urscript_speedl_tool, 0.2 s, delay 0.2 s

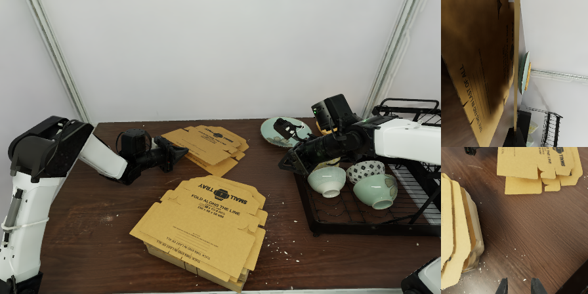R 160 494 515, -56 73 40, 65 8 76, 23. L -134 594 688, 78 25 58, 16 -97 20, 2. Camera 654, -1 65 76, 100 2 0

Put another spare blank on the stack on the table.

speedl(in_tool([0.000, 0.000, 0.000, 0.00, 0.00, 0.00]), a=5) # right
rq_move(193) # right
speedl(in_tool([0.001, 0.001, 0.002, 0.01, 0.01, 0.00]), a=5) # left
rq_move(255) # left
